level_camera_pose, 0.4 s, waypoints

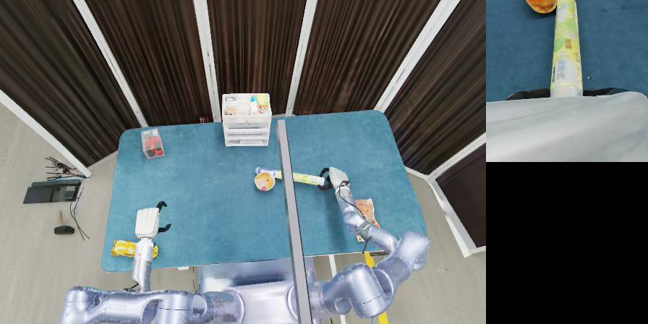R 324 1190 503, -66 73 18, 26 0 96, 36, tips -3 92 116, -15 124 138, -22 84 85, -38 77 76, -54 79 68. L -305 1076 317, 44 77 46, -17 -43 89, 65, tips -5 82 128, 7 134 143, 19 82 84, 32 76 70, 49 80 63. Camera 1256, -1 89 45, 100 1 0
R581798376434573518526500596036t500500500i500500500m500500500r500500500l500500500 L424769329544577546483457589065t500500500i500500500m500500500r500500500l500500500

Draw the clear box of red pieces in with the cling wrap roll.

R576798367433573510515500599000 L438774334551576539481466592065
